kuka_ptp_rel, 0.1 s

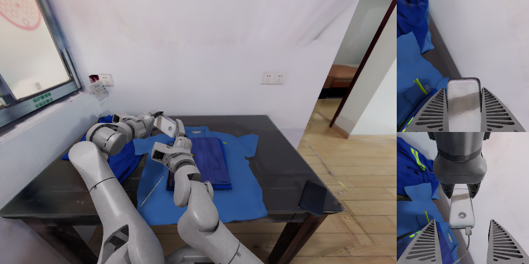R joints -68 1 -52 -110 -72 -43 12, 459 136 242, 96 28 -10, 21 -41 89, 113. L joints 52 -22 -32 -116 -69 63 41, 572 223 250, 93 -20 -32, 22 -40 89, 76. Base. Camera -113 26 617, 84 0 -54, 0 -100 0

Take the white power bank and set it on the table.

R: PTP_REL {A1 0.36, A2 0.35, A3 0.00, A4 0.71, A5 0.26, A6 0.00, A7 -0.16}
R: GRIP(113.9)
L: GRIP(35.8)
